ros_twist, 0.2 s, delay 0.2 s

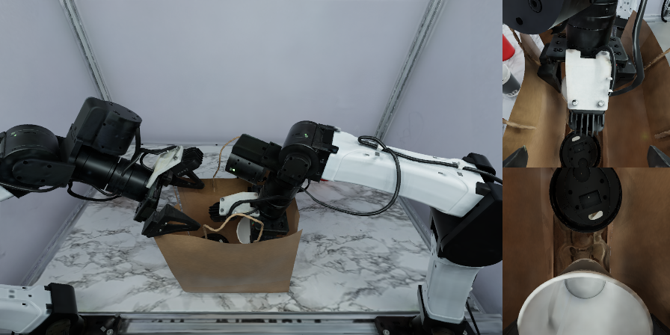R 139 -15 208, 11 24 -97, 99 5 12, 88. L 121 103 310, 8 -81 -58, -100 -7 -4, 94. Camera -176 7 647, 77 -1 -64, 0 -100 2

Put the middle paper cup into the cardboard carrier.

right_twist: {linear: {x: 0.006, y: 0.001, z: -0.016}, angular: {x: -0.03, y: -0.05, z: 0.00}}
right_gripper: {position: 0.087}
left_twist: {linear: {x: 0.003, y: 0.001, z: -0.001}, angular: {x: 0.00, y: 0.00, z: 0.00}}
left_gripper: {position: 0.094}
